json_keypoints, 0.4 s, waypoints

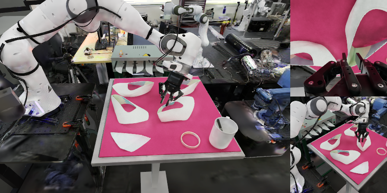R 651 -67 93, -38 -31 -87, 81 -57 -14, 27. Camera 531 -680 632, 2 78 -63, 100 -4 0
{"arm": {"points": [696.2, -29.2, 197.7, 632.0, -53.5, 96.5, 670.0, -80.3, 89.8]}}

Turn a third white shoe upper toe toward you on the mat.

{"arm": {"points": [684.9, -36.3, 169.8, 619.7, -59.5, 69.0, 657.5, -86.7, 61.8]}}
